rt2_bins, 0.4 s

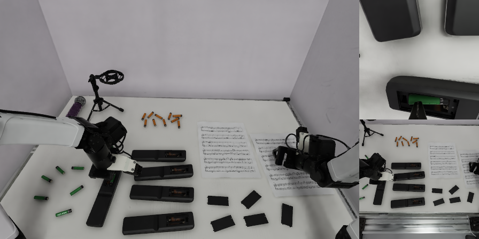R 378 -401 32, 81 5 -58, 5 99 16, 94. L 273 233 38, 22 -1 -98, -97 10 -22, 0. Camera -176 7 670, 76 0 -65, 1 -100 2

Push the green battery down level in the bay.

0 128 128 128 128 128 128 0 128 128 124 130 131 128 255
